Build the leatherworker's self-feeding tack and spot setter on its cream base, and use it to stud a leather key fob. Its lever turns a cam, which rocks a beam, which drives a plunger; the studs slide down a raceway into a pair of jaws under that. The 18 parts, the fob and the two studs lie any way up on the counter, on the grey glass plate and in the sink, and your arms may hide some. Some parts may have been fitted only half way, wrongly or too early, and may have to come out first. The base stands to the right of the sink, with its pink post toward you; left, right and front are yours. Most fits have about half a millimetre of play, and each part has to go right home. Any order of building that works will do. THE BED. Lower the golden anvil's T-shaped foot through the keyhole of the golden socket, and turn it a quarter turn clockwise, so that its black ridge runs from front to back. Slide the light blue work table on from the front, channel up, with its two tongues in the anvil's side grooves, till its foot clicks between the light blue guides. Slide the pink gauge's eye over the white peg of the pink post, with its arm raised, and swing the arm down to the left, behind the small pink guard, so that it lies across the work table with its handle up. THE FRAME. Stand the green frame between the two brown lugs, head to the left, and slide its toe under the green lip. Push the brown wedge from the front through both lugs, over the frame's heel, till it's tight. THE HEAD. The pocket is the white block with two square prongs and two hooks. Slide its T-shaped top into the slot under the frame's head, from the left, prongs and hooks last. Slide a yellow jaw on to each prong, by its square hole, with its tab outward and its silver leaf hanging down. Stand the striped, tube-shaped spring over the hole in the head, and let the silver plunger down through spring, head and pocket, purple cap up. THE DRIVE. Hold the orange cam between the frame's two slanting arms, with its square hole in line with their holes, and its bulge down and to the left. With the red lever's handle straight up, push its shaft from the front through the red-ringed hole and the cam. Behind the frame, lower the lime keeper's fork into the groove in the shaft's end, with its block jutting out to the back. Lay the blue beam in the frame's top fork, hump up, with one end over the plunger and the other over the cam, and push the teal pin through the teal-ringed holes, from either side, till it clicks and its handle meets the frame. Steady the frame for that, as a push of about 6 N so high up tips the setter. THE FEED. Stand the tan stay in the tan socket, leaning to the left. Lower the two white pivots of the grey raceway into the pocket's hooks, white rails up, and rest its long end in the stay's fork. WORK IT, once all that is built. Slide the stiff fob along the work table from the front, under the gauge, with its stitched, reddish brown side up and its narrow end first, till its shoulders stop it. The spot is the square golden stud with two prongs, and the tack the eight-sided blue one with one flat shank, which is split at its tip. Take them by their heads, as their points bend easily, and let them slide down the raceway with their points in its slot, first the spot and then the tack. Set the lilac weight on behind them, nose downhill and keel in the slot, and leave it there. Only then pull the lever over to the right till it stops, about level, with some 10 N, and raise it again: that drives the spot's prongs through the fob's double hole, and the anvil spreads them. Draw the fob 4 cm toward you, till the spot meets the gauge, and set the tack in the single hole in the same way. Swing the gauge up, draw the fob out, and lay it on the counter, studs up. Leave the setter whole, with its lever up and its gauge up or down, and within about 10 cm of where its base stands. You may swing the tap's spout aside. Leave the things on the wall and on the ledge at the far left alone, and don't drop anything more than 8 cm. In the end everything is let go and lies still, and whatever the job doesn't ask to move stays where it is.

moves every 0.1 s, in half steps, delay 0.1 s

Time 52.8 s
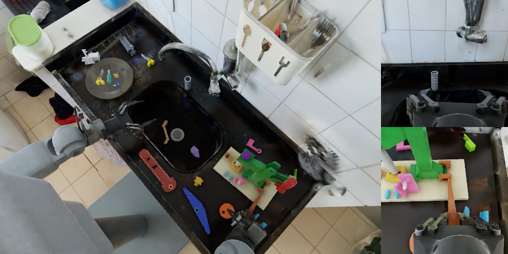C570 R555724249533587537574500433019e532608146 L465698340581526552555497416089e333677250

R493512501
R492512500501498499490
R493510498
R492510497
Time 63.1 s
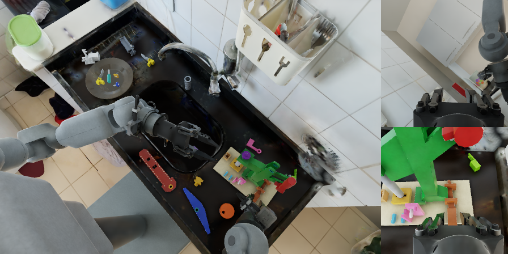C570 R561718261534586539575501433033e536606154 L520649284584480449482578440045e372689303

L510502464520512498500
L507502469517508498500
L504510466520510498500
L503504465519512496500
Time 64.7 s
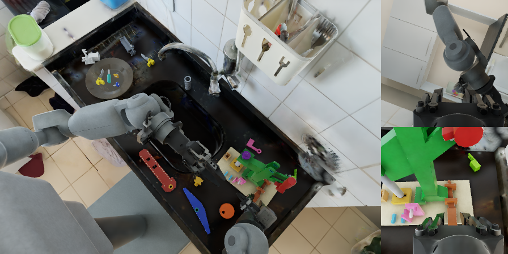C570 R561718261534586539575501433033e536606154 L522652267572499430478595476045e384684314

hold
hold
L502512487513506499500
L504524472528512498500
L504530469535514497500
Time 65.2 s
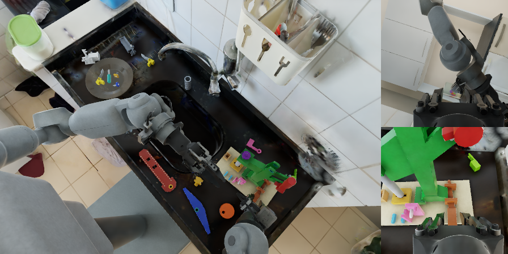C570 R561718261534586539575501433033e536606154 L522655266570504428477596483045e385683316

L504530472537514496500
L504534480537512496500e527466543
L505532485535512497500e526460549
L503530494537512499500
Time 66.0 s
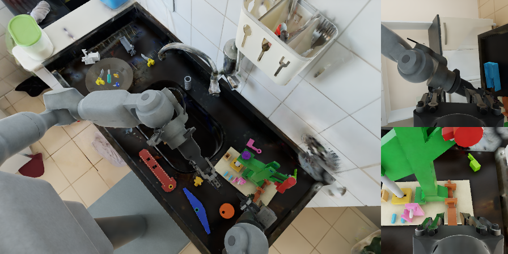C570 R561718261534586539575501433033e536606154 L524665262558540429482591537045e398671330

L508508526540508499500
L509518530540508499500
L513522537538506497500
L512526546538504497500e517434539
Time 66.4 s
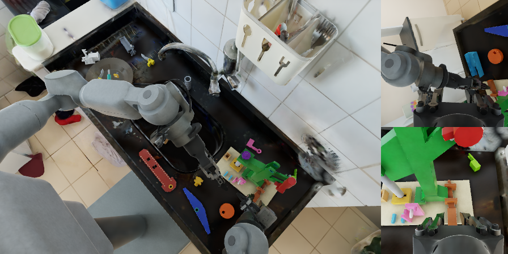C570 R561718261534586539575501433033e536606154 L526668268556558440486577562045e405659338

L512528549540504499500e515424543
L513526561541504500500
L513524559538504500500
L517516563540502499500e515436525
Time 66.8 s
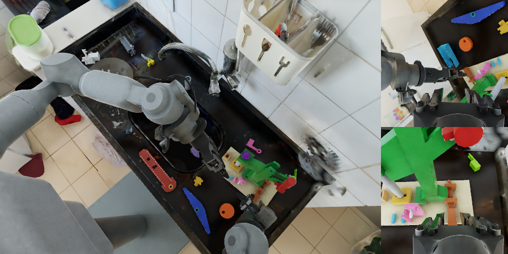C570 R561718261534586539575501433033e536606154 L529673279555572457488557581045e408648344

L516510561540502499500e515424527
L523504566540502499500
L529502561538500500500
L521500532523500498500e522446509
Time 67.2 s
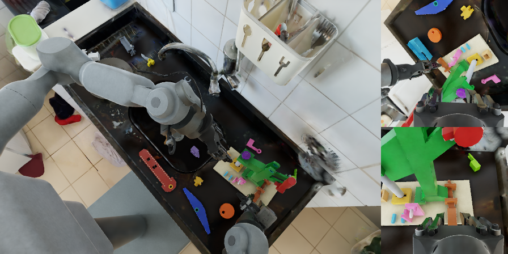C570 R561718261534586539575501433033e536606154 L533675292555580478490533594045e412636348

L526496511520500498500e532436505
L532498514527500500500
L534496504525500501500
L527498500520500501500e541446492
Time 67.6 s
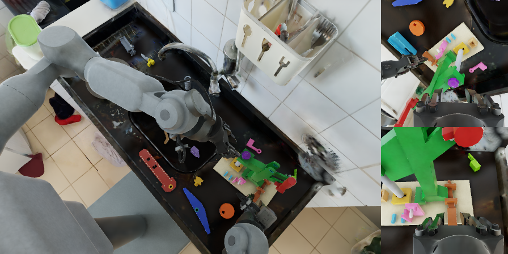C570 R561718261534586539575501433033e536606154 L539674295556582492490517598045e420626348

L521498494516500499500e534436493
L516496494514500498500
L512500492511500500500
L512500492508500500500e524454491
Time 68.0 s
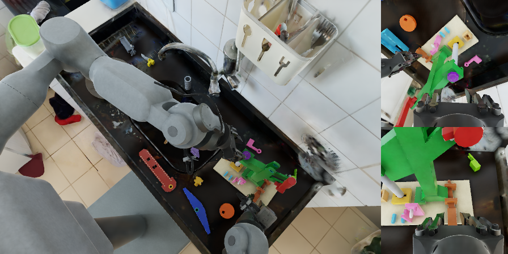C570 R561718261534586539575501433033e536606154 L543674294557582501489506599045e427618346

L513498493510500499500e523444490
L513496499513500499500
L509500495508500500500
L504500499
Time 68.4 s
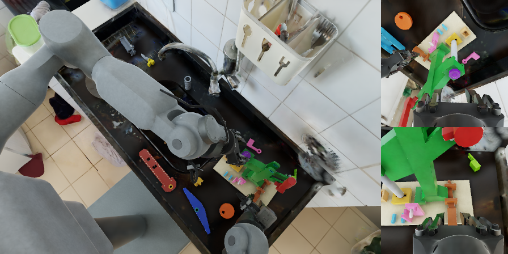C570 R561718261534586539575501433033e536606154 L545673292557582506489500599045e431611344

Le501482499
Le500482500
hold
hold
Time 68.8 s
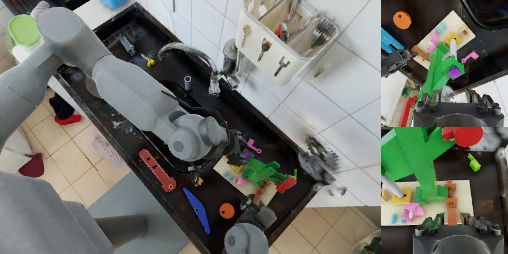C570 R561718261534586539575501433033e536606154 L546673293557582507489499599045e432609343

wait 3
L497522500500502500500
L494540503500504500500
L490544504
L497536503e499492501
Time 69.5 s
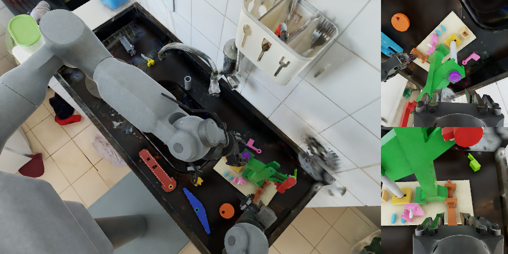C570 R561718261534586539575501433033e536606154 L546678293557582506491499600045e432610343

L506528500e506484497
L507524505
L505518506
L504516502
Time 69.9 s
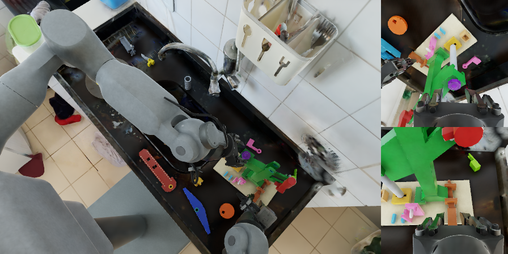C570 R561718261534586539575501433033e536606154 L546683293557582506491499600045e432610343

L504516502499502501500
L506516500e504488496
L506516503e507486496
L506510503
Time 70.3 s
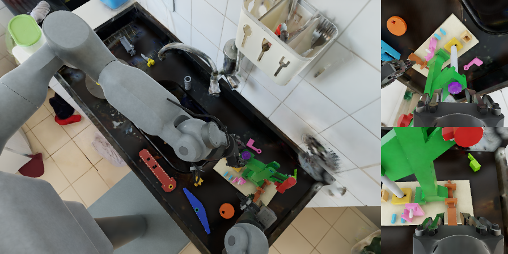C570 R561718261534586539575501433033e536606154 L547686293557582505492500600045e433610342

L503504503
L501502501
hold
hold
L500502500500500500460
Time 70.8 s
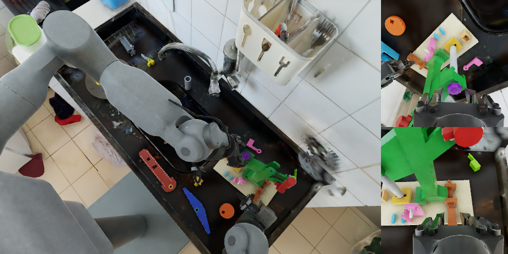C570 R561718261534586539575501433033e536606154 L548687293557582505492499600045e434609342

L500502500500500500460
L500500500500500500466
L500500500500500500474
L500500500500500500474
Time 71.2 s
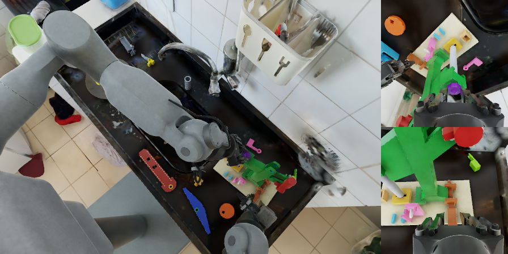C570 R561718261534586539575501433033e536606154 L548687293557582505492499600026e434609342

L500500500500500500474
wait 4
L500490500
L500480500
L501472501
L501468501
L501456501
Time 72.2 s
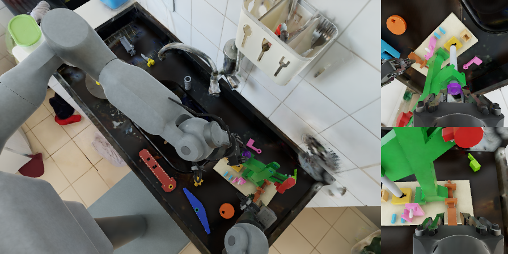C570 R561718261534586539575501433033e536606154 L548684293556583505492499600026e434607342

L501446501
L501438501e494452500
L501440501e494450497
L501440501
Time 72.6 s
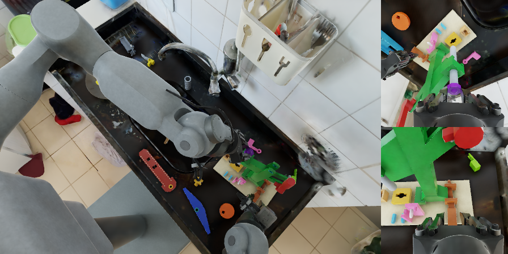C570 R561718261534586539575501433033e536606154 L548675293556583505492500600027e433601342

L501442501
L503440500
L503438500
L503438503e490448493
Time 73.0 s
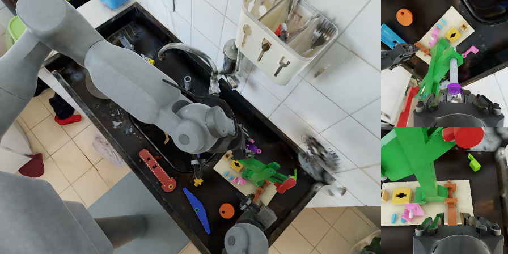C570 R561718261534586539575501433033e536606154 L548664293556583505492499600027e432594341

L503438503e489444491
L503438503
L503442500
L504440502
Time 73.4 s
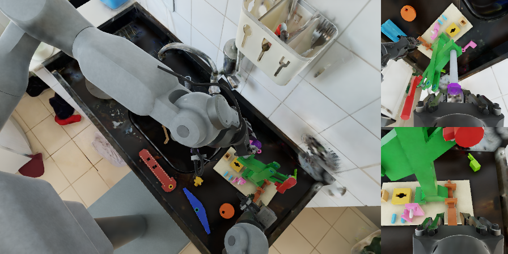C570 R561718261534586539575501433033e536606154 L548654293556583505492500600027e430585340

L504440502e489452488
L504460502e490462490
L503482503
hold
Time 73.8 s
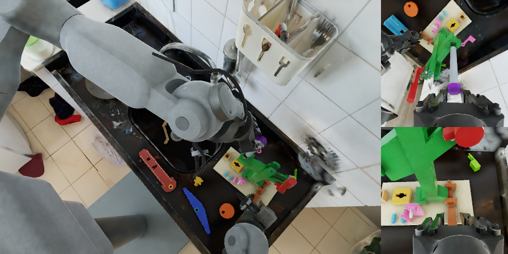C570 R561718261534586539575501433033e536606154 L548645293557582505492499600026e429579338

hold
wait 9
L469498496493492501490
L441498492484486504490
L425498490483484505490
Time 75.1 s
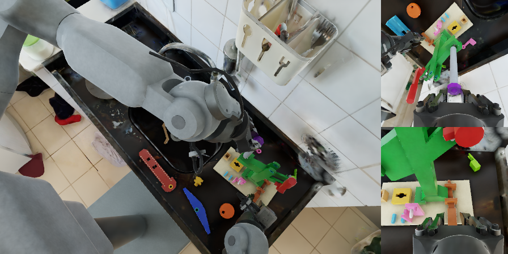C570 R561718261534586539575501433033e536606154 L544645293556583504488503599026e427578339

L455500493490492504490
L455510498488490505490
L442520508483482508490e458502520
L444518511484484506490
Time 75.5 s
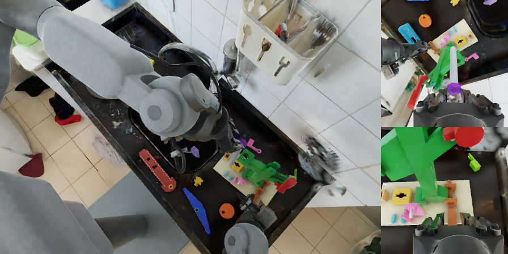C570 R561718261534586539575501433033e536606154 L533646292552585500478513597026e420578343

L447524514484484506490
L441534519480480508490
L453534517484484506490
L453536517483484508490
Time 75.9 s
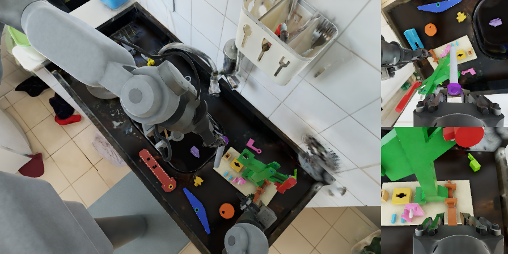C570 R561718261534586539575501433033e536606154 L523650295549587496465524590026e410580347

L444538519478480509490
L454534521483484508490
L453536517483486508490
L446538518480480508490
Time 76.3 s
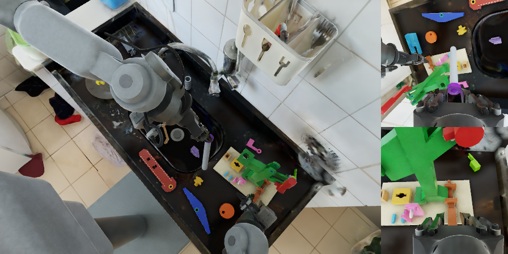C570 R561718261534586539575501433033e536606154 L514655299546588490453533582026e402585351

L453534517484484506490e455538517
L451534512483486508490e454542515
L446536515477480508490
L455532517483484508490
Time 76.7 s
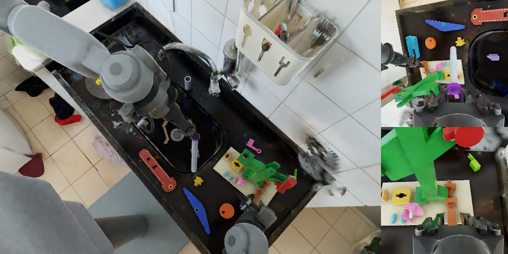C570 R561718261534586539575501433033e536606154 L504661302543589484441541570026e392591354

L453534514483484508490
L446538518478480509490
L453534517483484508490
L454532515481484506490
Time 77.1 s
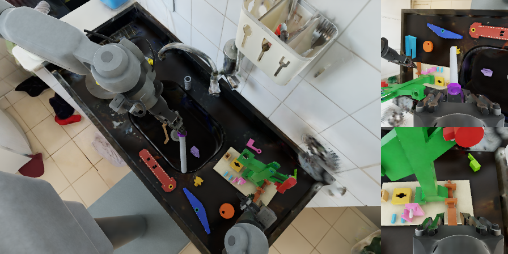C570 R561718261534586539575501433033e536606154 L495667306541588478431546556026e380597355

L447536516477480508490
L453536517483484508490
L453534514483484508490e447534492
L446536515477480508490e434538488
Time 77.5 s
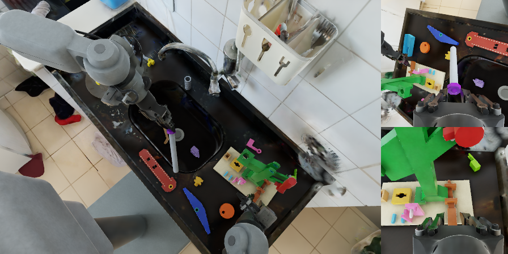C570 R561718261534586539575501433033e536606154 L486673310541587472423549541026e369602355

L454532515481484506490
L454530512484484506490
L446536515478480509490
L453534514483484508490
